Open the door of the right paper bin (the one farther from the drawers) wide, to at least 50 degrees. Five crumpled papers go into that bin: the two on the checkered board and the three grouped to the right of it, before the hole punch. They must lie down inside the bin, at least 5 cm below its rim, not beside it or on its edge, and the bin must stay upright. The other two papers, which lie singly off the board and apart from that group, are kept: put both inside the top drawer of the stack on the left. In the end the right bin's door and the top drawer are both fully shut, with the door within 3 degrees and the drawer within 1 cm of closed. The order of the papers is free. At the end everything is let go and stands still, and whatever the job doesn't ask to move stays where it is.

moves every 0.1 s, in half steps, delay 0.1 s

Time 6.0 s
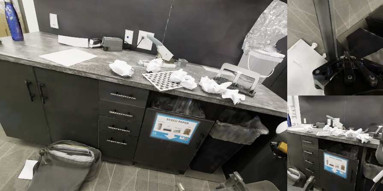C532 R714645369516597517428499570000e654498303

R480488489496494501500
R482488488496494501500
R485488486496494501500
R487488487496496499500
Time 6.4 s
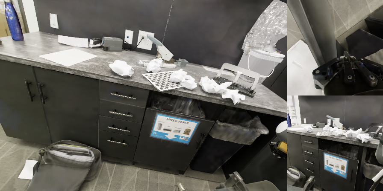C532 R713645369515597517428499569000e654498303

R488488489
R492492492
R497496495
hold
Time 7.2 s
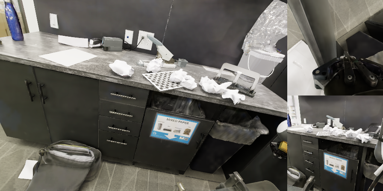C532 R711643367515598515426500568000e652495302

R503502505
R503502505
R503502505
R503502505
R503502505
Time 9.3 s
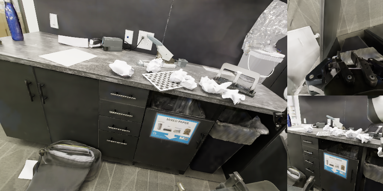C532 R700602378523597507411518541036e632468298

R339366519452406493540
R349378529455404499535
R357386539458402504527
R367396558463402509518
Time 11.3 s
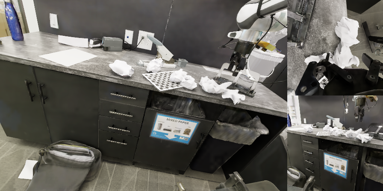C532 R633557427507600499475501403088e615469311

R496498501
hold
hold
hold
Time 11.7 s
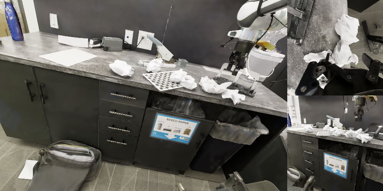C532 R632556428505600498477499403088e615469311

hold
hold
R499520496500504498500
R499542494500506498500
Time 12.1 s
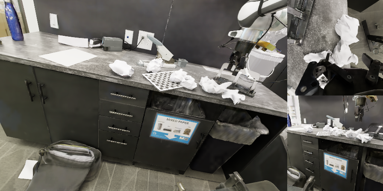C532 R632556428504600498477499403088e616470311

R499572494500508498500
R501596494502510499500
R507598496503510497500
R509592496503506495500
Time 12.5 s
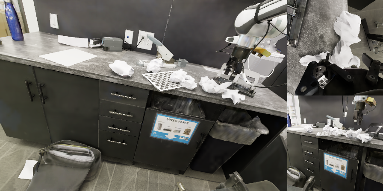C532 R631565427502600497476498403088e617471313

R511574497504506493500
R511562498504504493500
R511538498502504490500
R511522498502504490500
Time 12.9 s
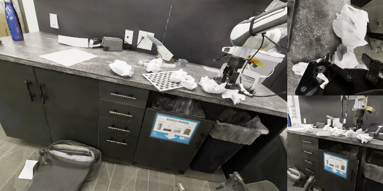C532 R632577426501600497474497403088e619474315

R508508500504502491500
R508504502504502491500
R508502500504502491460
R508504500504502491460
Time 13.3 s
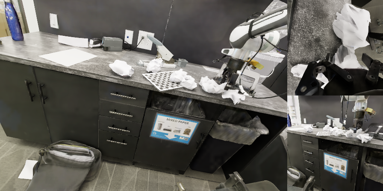C532 R632578427501600497474497403088e619475315

R505502497502502492460
R503500495501502494460
R501496494501502496460
R501494494501500496460
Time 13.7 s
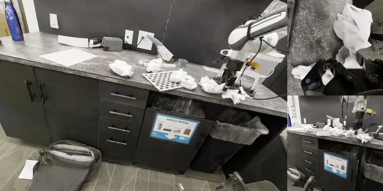C532 R633580427504600498473499404055e619475315

R501494494500500498460
R501496496500500500460
R500500498500500500468
R500502500500500502477
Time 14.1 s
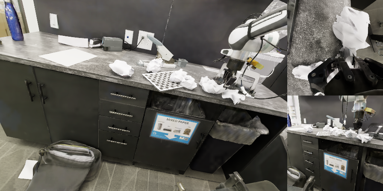C532 R633578426505600499473500404023e618473314

R500504502500500502483
R500504502500500502486
R500504502500500502487
R500504502500500502487
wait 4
R500488502
R500474502
R498442500
R497410497
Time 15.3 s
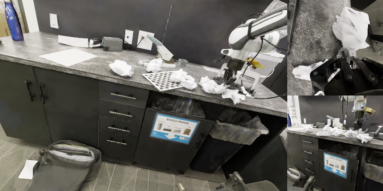C532 R633578426505600499473500404013e618473314

R496390493
R492384490
R493402488
R493424488
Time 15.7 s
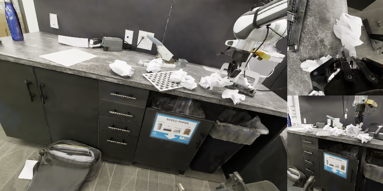C532 R633567427505600499472501404012e616470312

R494454490
R494474492
R494484492
R493486494
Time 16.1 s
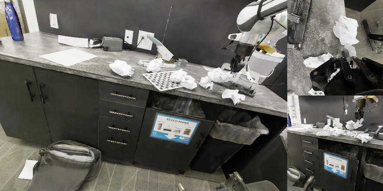C532 R633559426506600499472501404012e615468310

R493486494
R493486494
R495486497
R499488498
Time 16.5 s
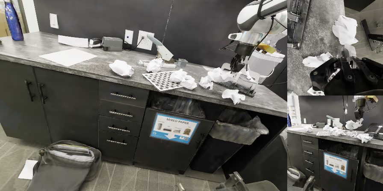C532 R633559425505600499472500404012e615468310

R499492498
hold
hold
hold
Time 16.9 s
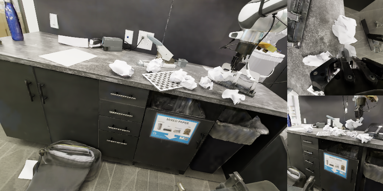C532 R632557425504600498473500404012e615467309

hold
R508504485504500491490
R517506473506500483490
R523504454513500472490
R530502437517500465490
R527494416522498458490
R523488398525496455490
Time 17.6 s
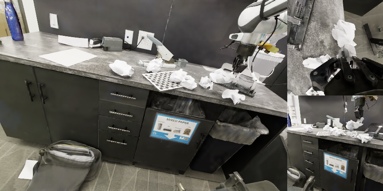C532 R634558423511599502475505403012e613463305

R512484382529492458490
R501484369532488460490
R498502354532488469490
R497520341533488475490
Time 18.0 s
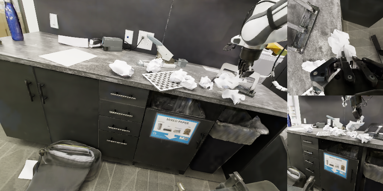C532 R637556409531593517483523404012e603452289

R519550336530496489490
R538572336528504503490
R563592361534516521490
R578604389540524532490
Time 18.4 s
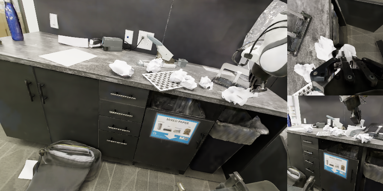C532 R641564388536589530486536408012e596447274

R582622431541530543490
R580640466542532549490
R577654506542532549490
R577664531539530544490
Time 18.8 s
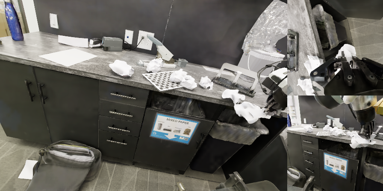C532 R656580374525587542464549420012e606449278

R581668555537528534490
R586668570537526525490
R585660580536520515490
R583652584535516507490
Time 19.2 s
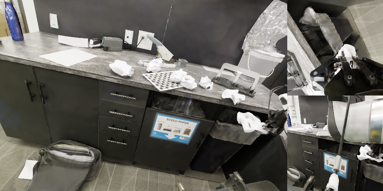C532 R670601376519582554444554438012e628464295

R574626592533510498490
R567602597534506494490
R559578603533504490490
R555560606534502488490
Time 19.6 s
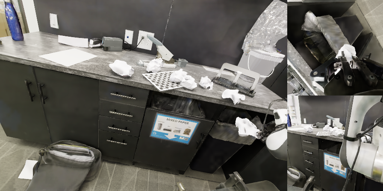C532 R682618386523573564438562451012e641486308

R549554604532500485490
R543552601532498485490
R537548593530496485490e524636526
R531542586529496484490e522630518
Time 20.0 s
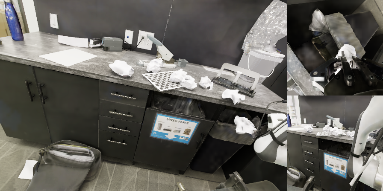C532 R690625398529563573442572461012e645503315

R526534578524496485490
R525526574524496485490
R521518573522494485490
R519514573523494483490
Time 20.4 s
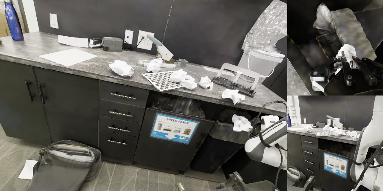C532 R695629408532554578447578468012e648517317

R512510569520492484490
R507508563518492484490e502588500
R502506560518492486490
R498504557516492485490
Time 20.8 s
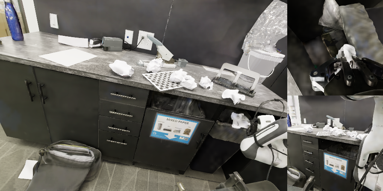C532 R699629416533547582453583471012e648525317

R497504553515492487490
R496504552513492487490
R494504552512492486490
R489506553512490486490
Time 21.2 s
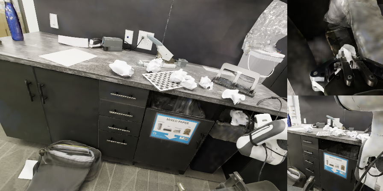C532 R701628424535539585459588476012e647533317

R487508552509490488490e488570497
R485510552507490487490
R486510548507490487490
R490510543505492489490
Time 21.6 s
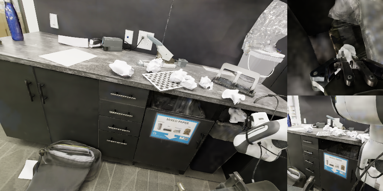C532 R701627430535534587465591478012e646540318

R491514539505492489490
R489514536505492489490
R485516536505492489490
R486520532503492488490
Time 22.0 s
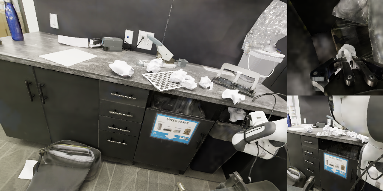C532 R703626434536532588470593479012e645545317

R485522527503492488490
R488524526503492488490
R485520519504494491540
R482518514503494495540
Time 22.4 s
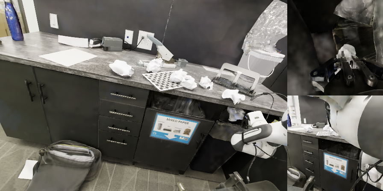C532 R704627437536530588474594479012e643551317

R479516511503494497540
R477514511500494498537
R475512510500494498529
R475512510500494498520
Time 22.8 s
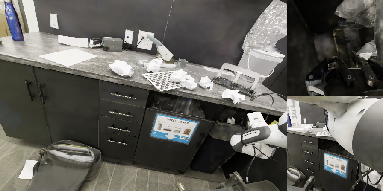C532 R705628438537528589476595480042e642555316

R477512509500494500511
R485510504
R494506501
hold
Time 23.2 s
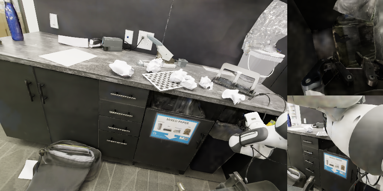C532 R702629439535528590478595479058e641557316

hold
hold
hold
hold
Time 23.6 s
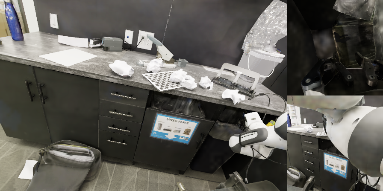C532 R702629439534527590477595480058e641558316

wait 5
R490500491498498501500
R478502482493496504500
R472506462490496508500
R470504443489494510500
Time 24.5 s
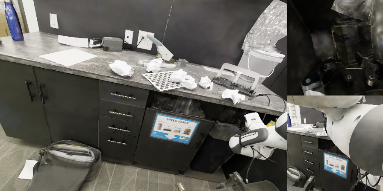C532 R701631438534529590476595478058e641556316

R476508414484498515500
R478514388479500518500
R469516365474502521500
R458516350472504524500
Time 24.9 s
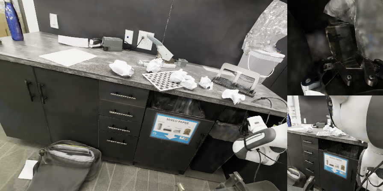C532 R699635428531537588471591472058e645545316

R437494353469504527500
R421474359467504527500
R404430378466504529500e500286484
R394396392466506529500e481266477
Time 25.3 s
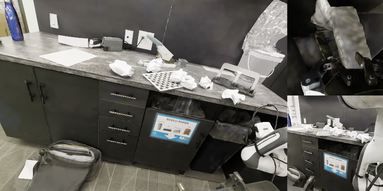C532 R696639411529550582462584462058e650531315

R382366401462512530500
R373348405458516531500
R361326419458520529500
R356310432458524527500
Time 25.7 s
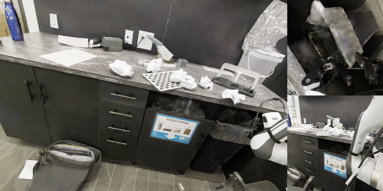C532 R684622399524566571447570453058e645498312

R355300446460530527500
R357296455464536528500
R364298473470542532500
R371302487475546535500
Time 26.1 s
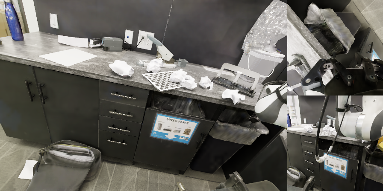C532 R668595397523581553430552451058e623466301

R381318525480550538530
R391334558486552542531
R394386598484550541529
R393434628482546541520
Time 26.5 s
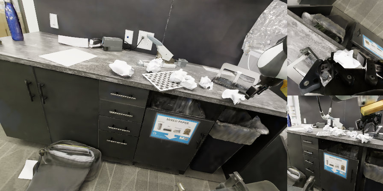C532 R651568401519591538411532468073e604451287

R403482639481538537511
R414514644480534532500
R428532643481530526500
R439534642484528525500
